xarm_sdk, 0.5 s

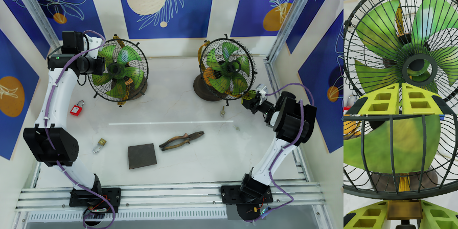R 428 -351 96, 70 70 -14, 70 -71 0, 23. L 455 269 293, 66 -17 -73, -25 -97 0, 0. Camera -178 -13 962, 51 0 -86, -2 -100 -2
right.set_servo_cartesian([428.2, -350.9, 96.0, -179.0, -81.7, 43.8])
right.set_gripper_position(208)
left.set_servo_cartesian([455.1, 269.5, 293.1, 179.9, -43.1, -14.3])
left.set_gripper_position(0)

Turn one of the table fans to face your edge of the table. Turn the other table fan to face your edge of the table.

right.set_servo_cartesian([391.1, -309.4, 87.0, -182.9, -79.8, 29.4])
right.set_gripper_position(71)
